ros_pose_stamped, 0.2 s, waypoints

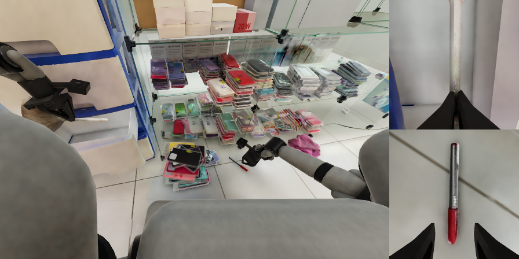R 471 -222 56, 24 23 -94, 70 -71 1, 36. L 400 457 435, -1 -10 -99, -98 -21 3, 3. Base. Camera 66 60 727, 69 0 -72, 0 -100 0
right_pose: {position: {x: 0.4706, y: -0.2218, z: 0.0562}, orientation: {x: -0.912, y: -0.374, z: -0.159, w: 0.059}}
right_gripper: {position: 0.0356}
left_pose: {position: {x: 0.3996, y: 0.4574, z: 0.4346}, orientation: {x: 0.778, y: -0.626, z: 0.028, w: 0.045}}
left_gripper: {position: 0.0035}
base: {forward: 0.0000, left: 0.0000, turn_left: 0.000}

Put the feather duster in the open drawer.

right_pose: {position: {x: 0.4707, y: -0.2214, z: 0.0563}, orientation: {x: -0.912, y: -0.374, z: -0.159, w: 0.059}}
right_gripper: {position: 0.0362}
left_pose: {position: {x: 0.3968, y: 0.4871, z: 0.4275}, orientation: {x: 0.784, y: -0.618, z: 0.033, w: 0.041}}
left_gripper: {position: 0.0000}
